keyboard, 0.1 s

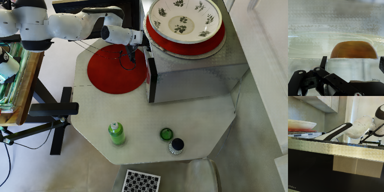R 100 914 846, 82 50 27, -31 0 95, 88. Camera 1018, 1 88 47, 100 -1 0

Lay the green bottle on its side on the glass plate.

> a6 r4 s3 j1 x1
